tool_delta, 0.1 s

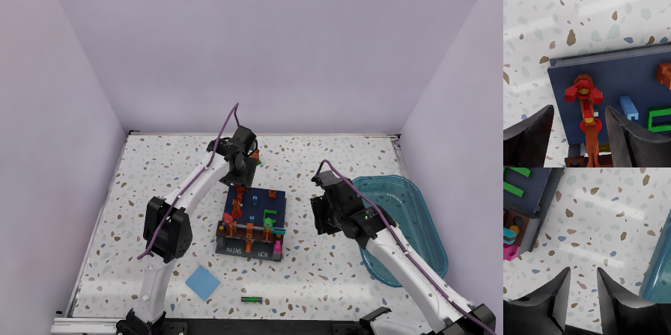R 197 816 369, -17 82 55, 95 0 31, 28. L -52 879 533, 10 93 34, 96 0 -27, 57. Camera 996, -1 83 56, 100 1 0

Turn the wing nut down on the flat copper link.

R500500500500500500501 L505505503501505496501
